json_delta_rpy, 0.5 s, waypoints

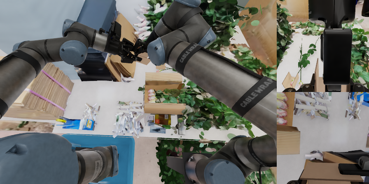R 498 19 292, -4 50 -86, -8 86 51, 74. L 499 28 320, 7 -86 -50, -100 -9 1, 48. Camera 69 2 761, 46 4 -89, 5 -100 -3

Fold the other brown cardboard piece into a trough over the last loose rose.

{"right": {"position": {"x": 0.1, "y": 0.2, "z": 0.2}, "grip": 0.60}, "left": {"position": {"x": -0.5, "y": 9.7, "z": 7.6}, "rotation": {"roll": 0.0, "pitch": -0.3, "yaw": 0.0}, "grip": 0.87}}
